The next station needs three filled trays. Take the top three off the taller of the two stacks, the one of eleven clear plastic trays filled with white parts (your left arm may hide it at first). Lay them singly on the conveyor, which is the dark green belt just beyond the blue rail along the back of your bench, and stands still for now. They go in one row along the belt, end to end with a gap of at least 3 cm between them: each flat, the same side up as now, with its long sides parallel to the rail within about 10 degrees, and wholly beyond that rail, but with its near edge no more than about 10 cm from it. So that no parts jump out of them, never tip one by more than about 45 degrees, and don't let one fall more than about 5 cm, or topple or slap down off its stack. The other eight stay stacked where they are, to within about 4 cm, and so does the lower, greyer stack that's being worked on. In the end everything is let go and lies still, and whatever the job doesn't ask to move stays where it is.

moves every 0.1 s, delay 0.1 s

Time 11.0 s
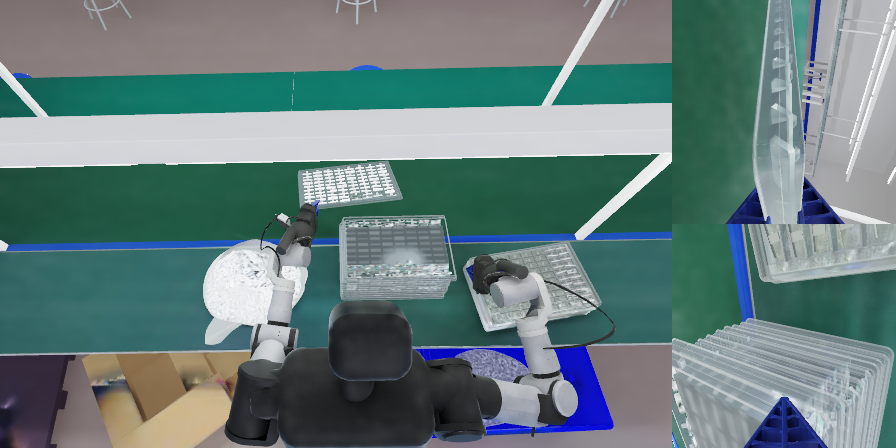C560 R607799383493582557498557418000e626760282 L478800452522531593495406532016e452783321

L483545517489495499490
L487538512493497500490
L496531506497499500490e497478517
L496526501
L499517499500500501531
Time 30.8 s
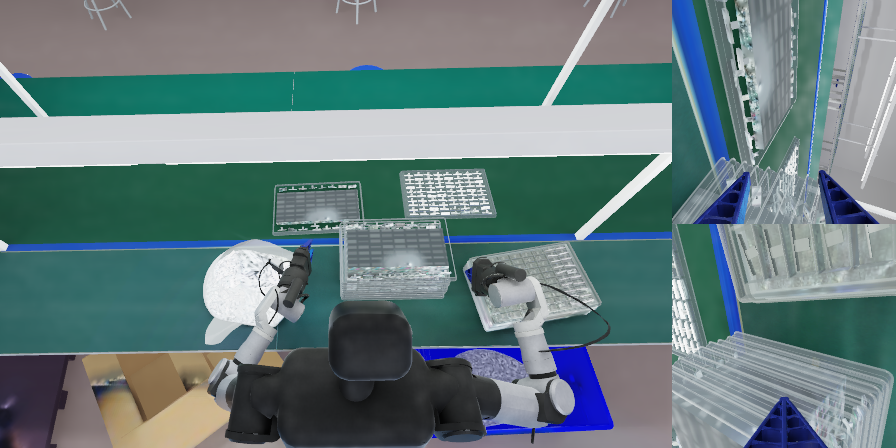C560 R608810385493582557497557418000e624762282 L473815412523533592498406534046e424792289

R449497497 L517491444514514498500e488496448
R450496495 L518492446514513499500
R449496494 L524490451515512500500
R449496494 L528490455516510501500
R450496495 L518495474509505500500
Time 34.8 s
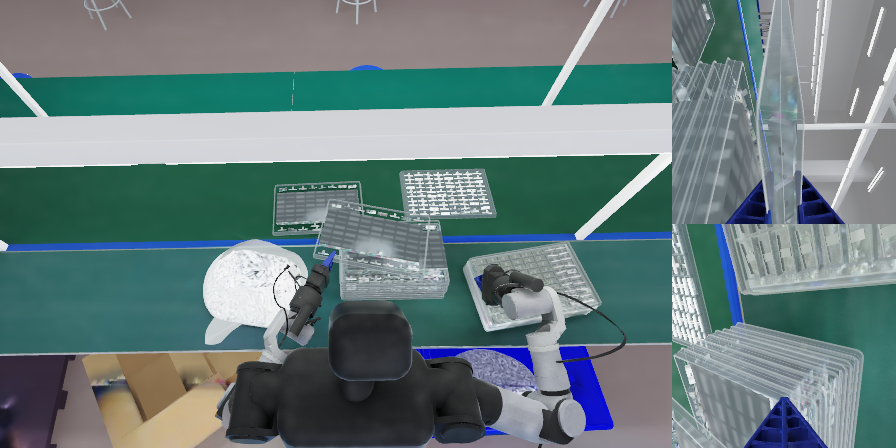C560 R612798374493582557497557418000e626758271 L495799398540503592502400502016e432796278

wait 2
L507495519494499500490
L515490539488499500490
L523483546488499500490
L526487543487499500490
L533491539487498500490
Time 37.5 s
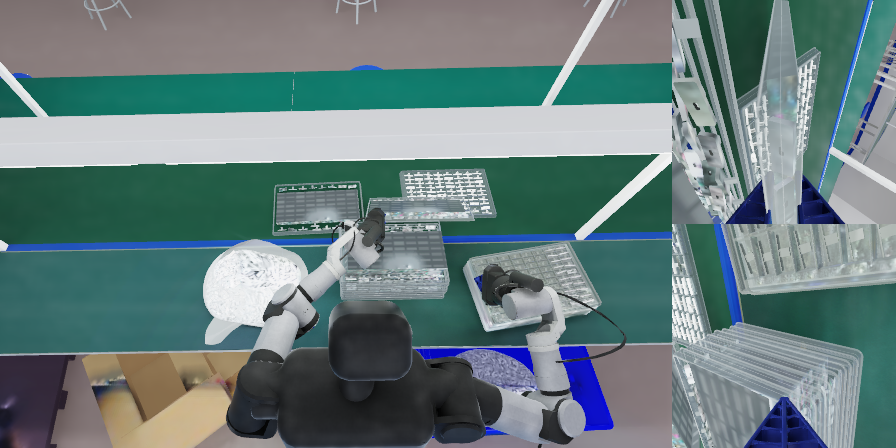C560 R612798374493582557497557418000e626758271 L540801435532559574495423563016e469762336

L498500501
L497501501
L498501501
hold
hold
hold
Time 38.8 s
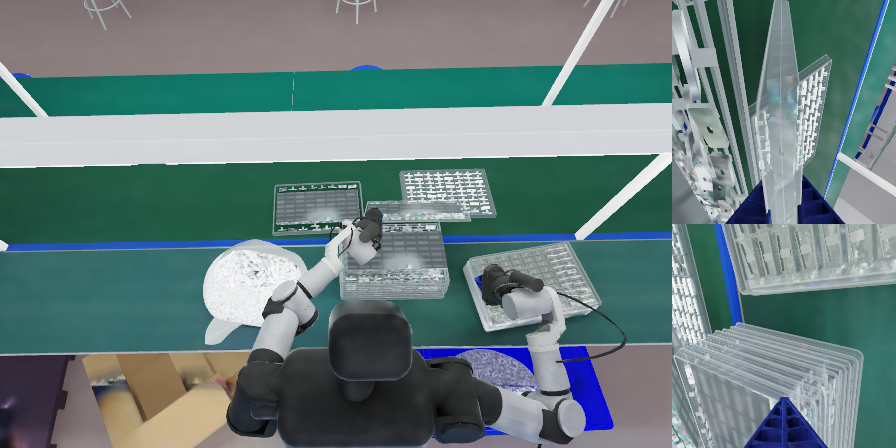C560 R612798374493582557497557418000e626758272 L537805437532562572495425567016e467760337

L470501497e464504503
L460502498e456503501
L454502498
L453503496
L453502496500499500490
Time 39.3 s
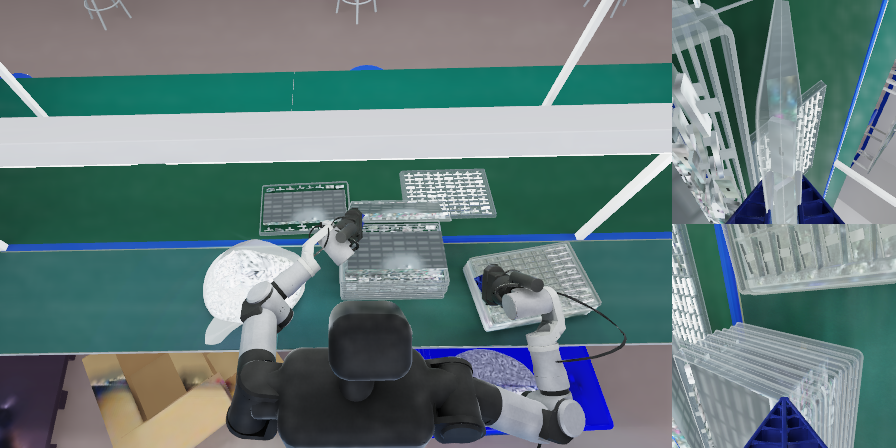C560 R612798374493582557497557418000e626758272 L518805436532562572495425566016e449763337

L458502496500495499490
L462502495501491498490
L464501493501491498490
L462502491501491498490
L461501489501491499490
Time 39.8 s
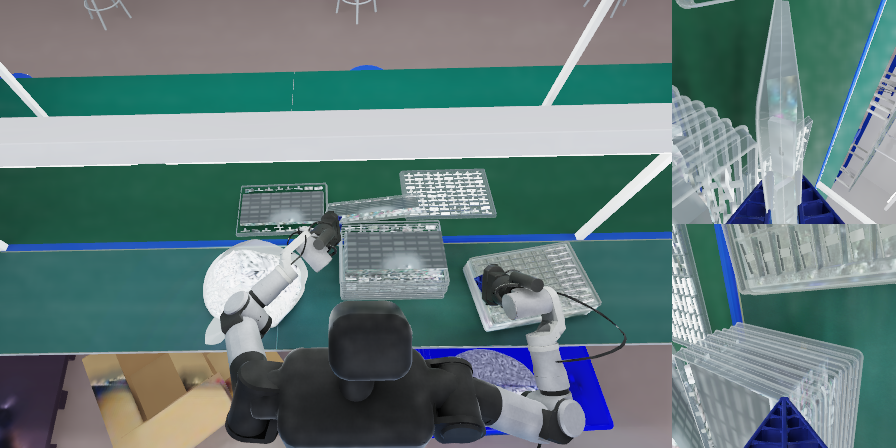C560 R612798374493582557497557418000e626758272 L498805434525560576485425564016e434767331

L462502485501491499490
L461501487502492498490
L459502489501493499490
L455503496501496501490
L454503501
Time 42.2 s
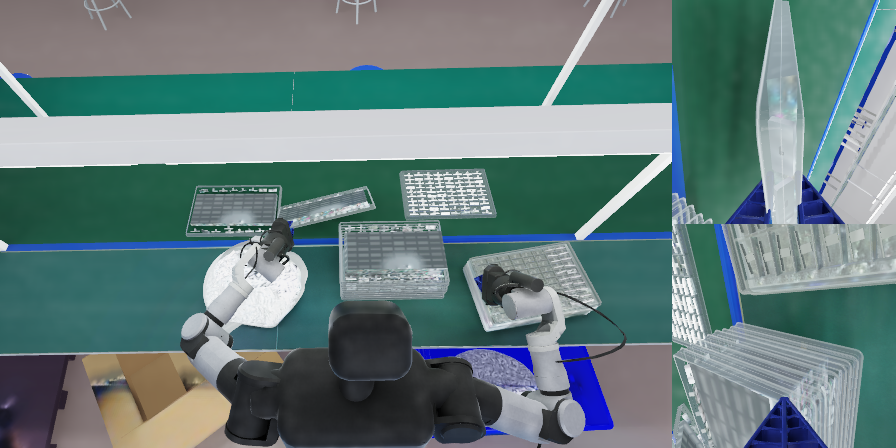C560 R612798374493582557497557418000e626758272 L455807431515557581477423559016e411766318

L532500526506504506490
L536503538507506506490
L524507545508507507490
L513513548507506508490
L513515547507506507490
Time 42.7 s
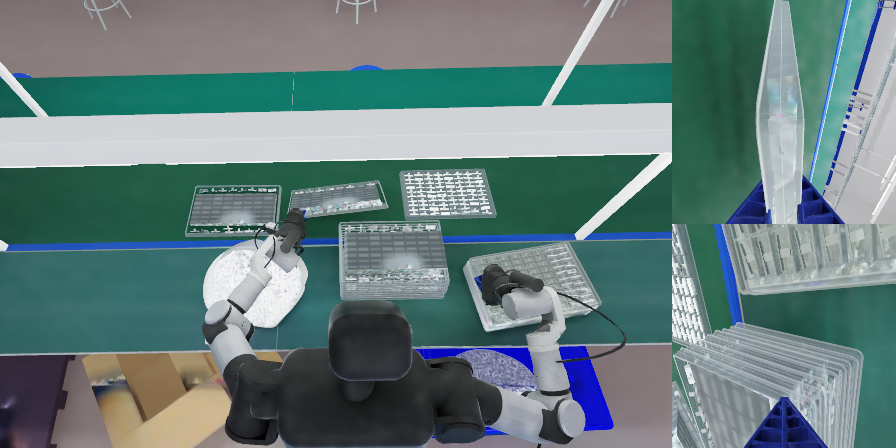C560 R612798374493582557497557418000e626758272 L467810448516550585491415551016e425767327

L508515531505503505490e543493521
L500515515504500503490
L499518506
L502516504502500500490
L502509502502500500531
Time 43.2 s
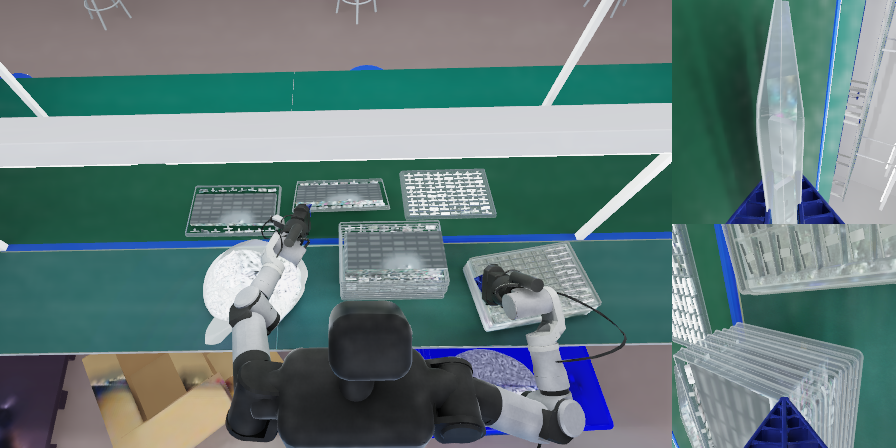C560 R612798374493582557497557418000e626758272 L470819458517544588498411545016e442765335

L501503501501500500531
L501506497499499503524
L503511494497498506505
L505515491495496504500
L505513491496496504500
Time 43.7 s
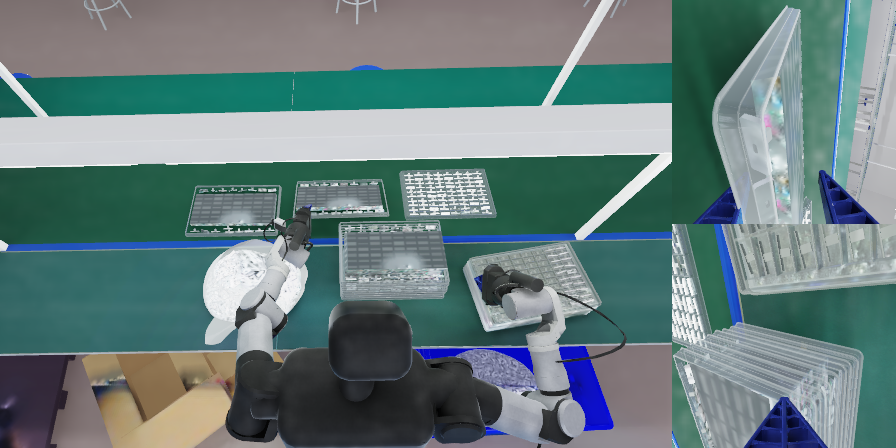C560 R612798374493582557497557418000e626758272 L469825457512547587504412547046e446767335

L506513491496497505500
L505514491496497505500
L505513492496497506500
L505515492496497506500
L504515492496497506500
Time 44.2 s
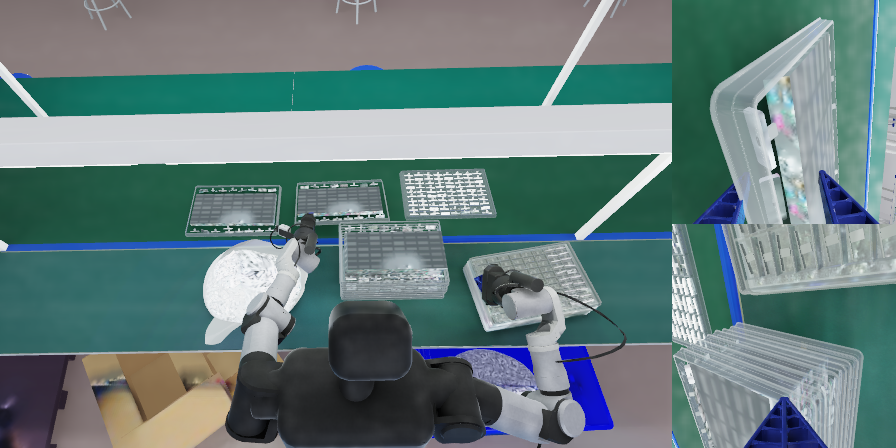C560 R612798374493582557497557418000e626758272 L470832452500554584510416554046e451771333

L503513492496496506500
L503510490498498503500
L504507489
L502503486
L504497485
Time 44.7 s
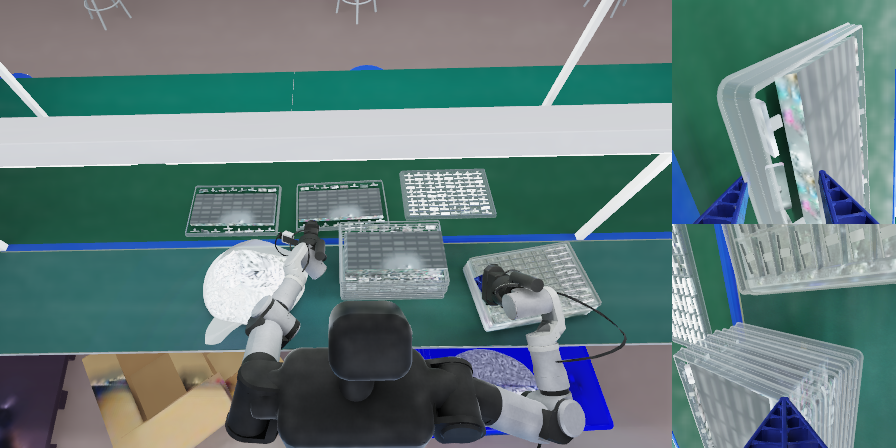C560 R612798374493582557497557418000e626758272 L471838447493558582513419558046e453773331

L505477491
L505462496e476498498
L506470500e485495502
L506490500
L505500499
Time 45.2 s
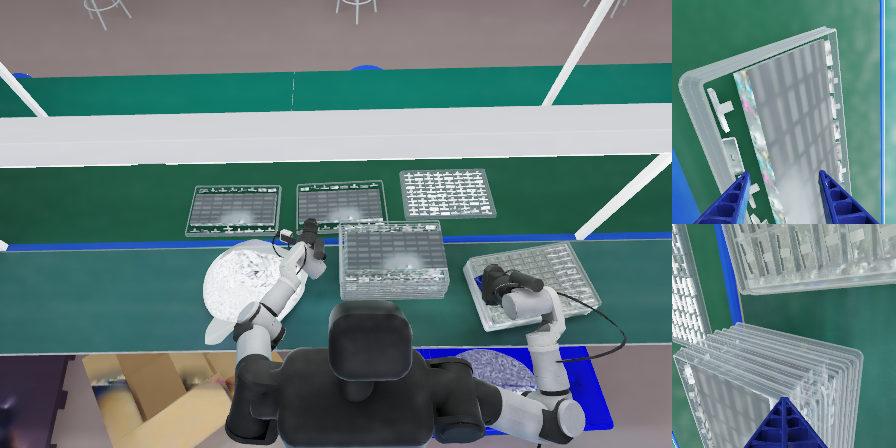C560 R612798374493582557497557418000e626758272 L471828444493557582513419557046e443776328

L503500499
L503500499
L503500499
L502500500
hold
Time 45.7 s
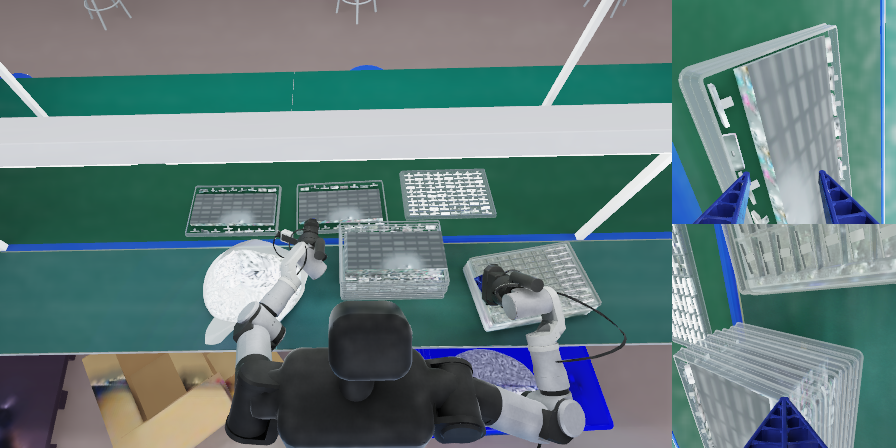C560 R612798374493582557497557418000e626758272 L471828444494557582513419557046e442776327

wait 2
L501480489
L501461477501501500500
L502455467505505500500
L500462460508507500500
L497468454510508500500
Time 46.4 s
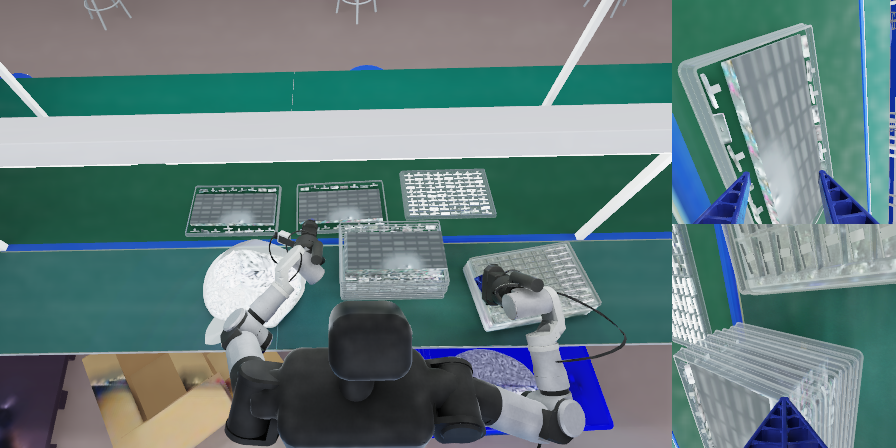C560 R612798374493582557497557418000e626758272 L471814433497554584515417554046e432778321

L498468453511509500500e465514454
L498470452510509500500e469511452
L497469453510509499500
L497481472507506500500
L499494491502502500500
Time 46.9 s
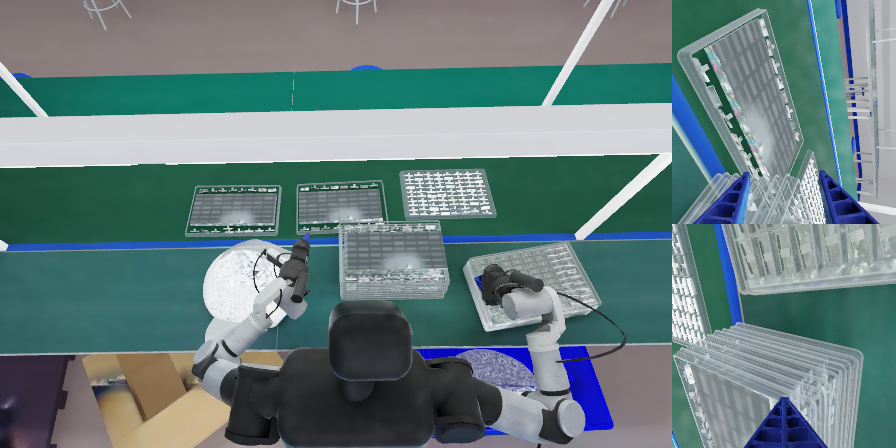C560 R612798374493582557497557418000e626758272 L469800411510539592522409536046e415782302

hold
hold
L499498500
hold
hold
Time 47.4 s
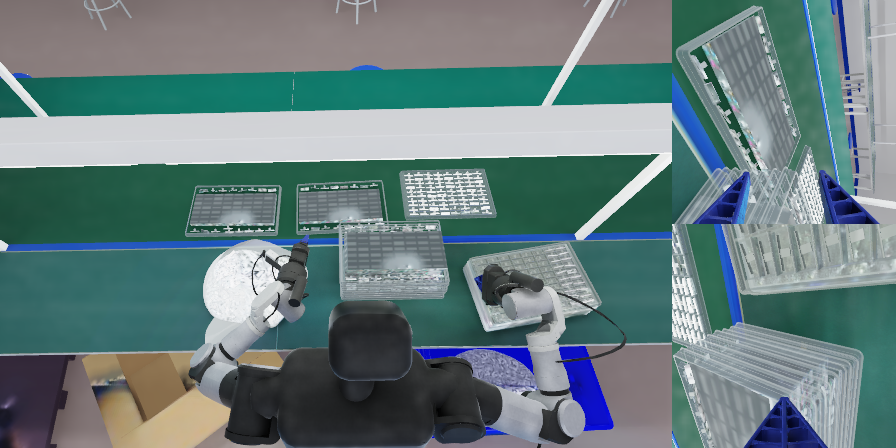C560 R612798374493582557497557418000e626758272 L469799410511538592522409535046e413782299

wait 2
R500500500500500500540
R500500500500500500540
R500500500500500500540
R500500500500500500530
R500500500500500500517
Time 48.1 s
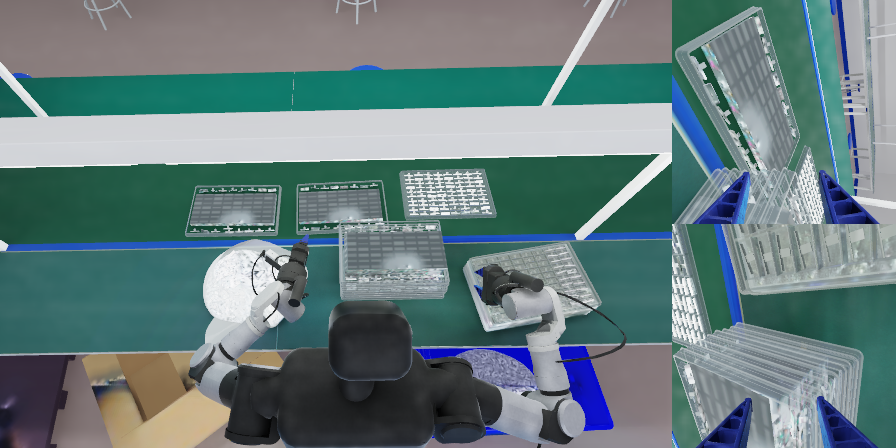C560 R612798374493582557497557418048e626758272 L469799410511538592522409535046e413782299

R500500500500500500507
hold
hold
hold
hold
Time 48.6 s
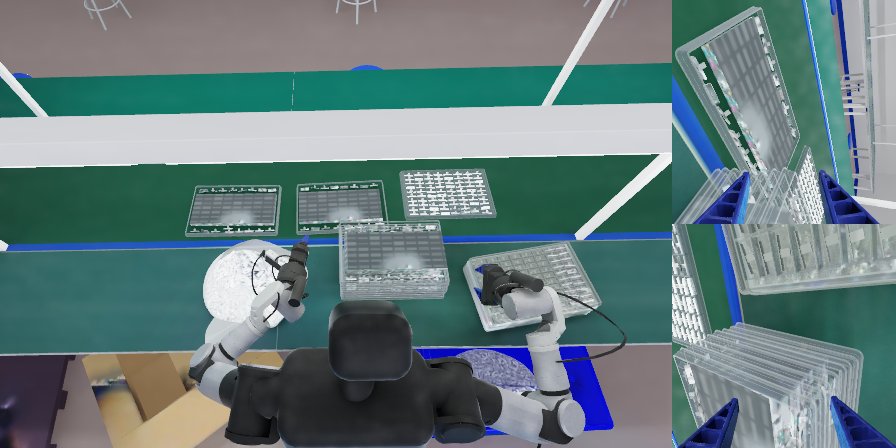C560 R612798374493582557497557418059e626758272 L469799410511538592522409535046e413782299

hold
hold
hold
hold
hold
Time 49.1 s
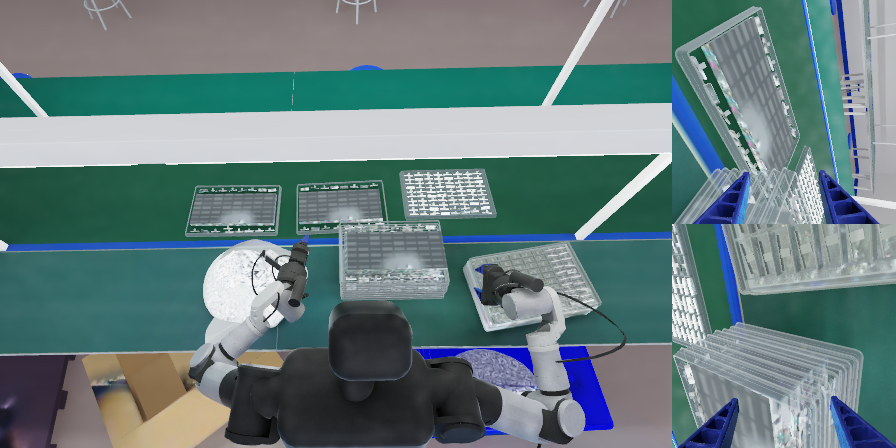C560 R612798374493582557497557418059e626758272 L469799410511538592522409535046e413782299

hold
hold
hold
hold
hold
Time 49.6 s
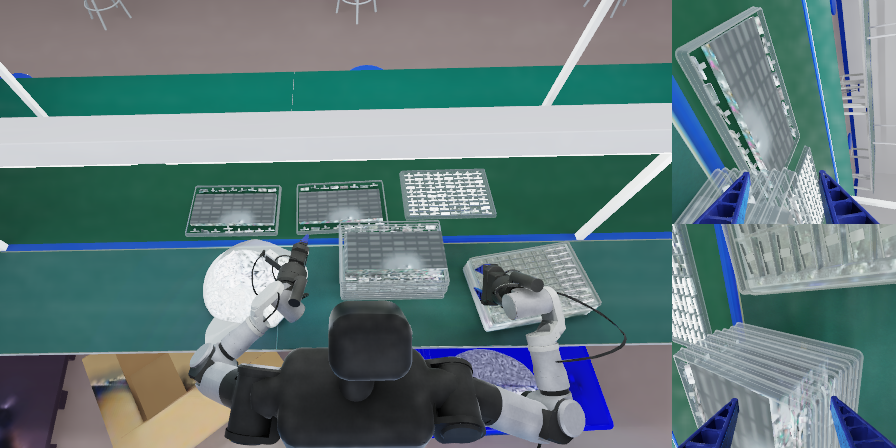C560 R612798374493582557497557418059e626758272 L469799410511538592522409535046e413782299

done
